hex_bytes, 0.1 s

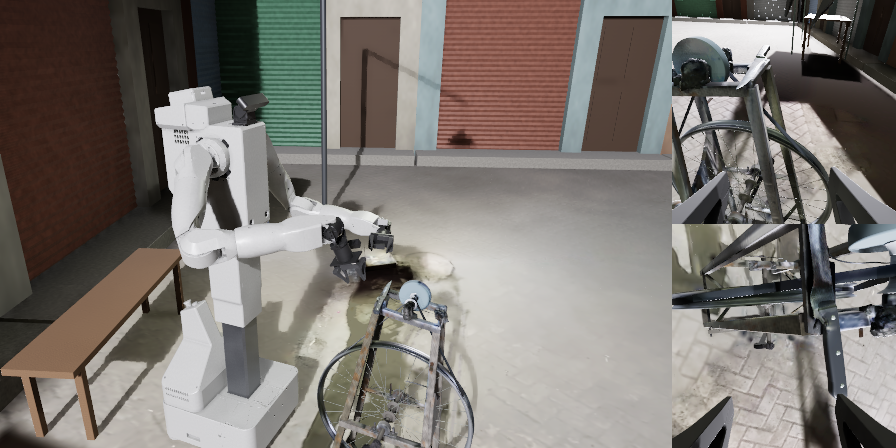R 68 786 1595, 39 92 8, 85 -32 -41, 62. L 185 845 1993, -19 11 -98, -98 -5 19, 61. Base. Camera 1840, 0 34 94, 100 0 0

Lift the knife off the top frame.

80286281F8997937C74E382381380D7BC81781A53C800800800
